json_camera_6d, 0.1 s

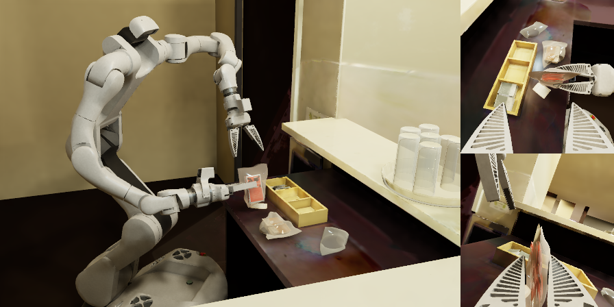R 75 118 1897, 88 -15 45, 45 -5 -89, 43. L 72 -6 1986, 28 95 -12, -84 19 -50, 119. Camera 870, 0 -94 -34
{"right": {"position": [0.075, 0.118, 1.897], "rotation": [-0.159, -0.987, -0.021, 0.446, -0.053, -0.894], "gripper": 0.043}, "left": {"position": [0.072, -0.006, 1.986], "rotation": [0.457, -0.244, -0.855, -0.843, 0.189, -0.504], "gripper": 0.119}}

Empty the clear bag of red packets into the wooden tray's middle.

{"right": {"position": [0.077, 0.113, 1.894], "rotation": [-0.288, -0.930, 0.230, 0.375, -0.330, -0.866], "gripper": 0.040}, "left": {"position": [0.072, -0.006, 1.986], "rotation": [0.457, -0.244, -0.855, -0.842, 0.190, -0.505], "gripper": 0.120}}
